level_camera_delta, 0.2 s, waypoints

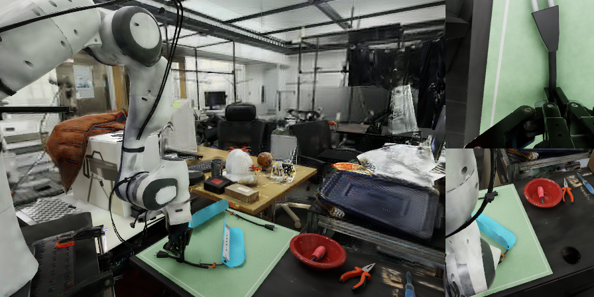R -153 535 688, 0 100 0, 45 0 89, 7. Camera 552, 0 23 97, 100 2 0

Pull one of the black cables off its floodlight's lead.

R496493501500500500493
